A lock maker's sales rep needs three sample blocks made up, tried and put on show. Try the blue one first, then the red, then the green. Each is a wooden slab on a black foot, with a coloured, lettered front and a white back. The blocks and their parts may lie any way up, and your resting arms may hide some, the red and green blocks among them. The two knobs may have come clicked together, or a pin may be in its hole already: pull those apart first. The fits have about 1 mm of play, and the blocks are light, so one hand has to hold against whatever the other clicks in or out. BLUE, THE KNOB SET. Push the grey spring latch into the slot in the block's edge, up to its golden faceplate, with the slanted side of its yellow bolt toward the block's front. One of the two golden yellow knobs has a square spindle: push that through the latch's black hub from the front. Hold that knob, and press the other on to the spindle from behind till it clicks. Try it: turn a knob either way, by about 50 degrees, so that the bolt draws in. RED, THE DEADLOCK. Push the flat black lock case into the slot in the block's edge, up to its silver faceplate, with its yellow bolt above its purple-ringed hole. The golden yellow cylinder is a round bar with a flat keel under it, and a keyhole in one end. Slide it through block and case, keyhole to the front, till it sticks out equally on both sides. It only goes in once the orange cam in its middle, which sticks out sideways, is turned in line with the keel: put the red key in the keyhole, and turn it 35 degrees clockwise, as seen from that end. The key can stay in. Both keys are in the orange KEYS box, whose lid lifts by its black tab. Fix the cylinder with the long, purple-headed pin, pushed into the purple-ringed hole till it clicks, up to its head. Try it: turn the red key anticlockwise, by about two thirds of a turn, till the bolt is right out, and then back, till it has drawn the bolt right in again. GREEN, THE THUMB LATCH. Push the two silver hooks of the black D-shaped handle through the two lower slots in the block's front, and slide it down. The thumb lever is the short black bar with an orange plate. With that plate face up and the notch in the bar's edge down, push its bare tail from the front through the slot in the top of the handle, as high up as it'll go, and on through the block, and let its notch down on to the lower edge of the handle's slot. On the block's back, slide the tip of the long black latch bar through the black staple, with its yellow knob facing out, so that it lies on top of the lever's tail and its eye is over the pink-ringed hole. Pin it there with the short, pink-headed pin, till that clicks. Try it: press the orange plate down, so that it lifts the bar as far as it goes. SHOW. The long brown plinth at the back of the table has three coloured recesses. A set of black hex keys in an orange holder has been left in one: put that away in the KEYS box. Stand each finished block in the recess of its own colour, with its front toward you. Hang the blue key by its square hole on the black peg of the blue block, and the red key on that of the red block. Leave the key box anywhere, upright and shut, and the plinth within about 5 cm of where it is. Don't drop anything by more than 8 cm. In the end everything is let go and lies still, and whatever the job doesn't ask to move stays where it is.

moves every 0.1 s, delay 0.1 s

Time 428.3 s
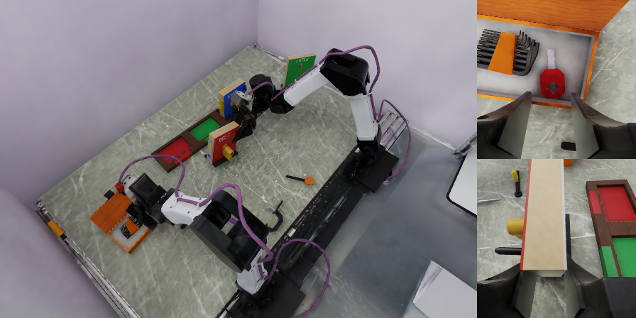C557 R493712406428515432432502573030 L431727342445579528546501589049

L496507505501496503500
L497506504501496503500
L497507504501496502500
L498506503501496502500
L499506502501496501500
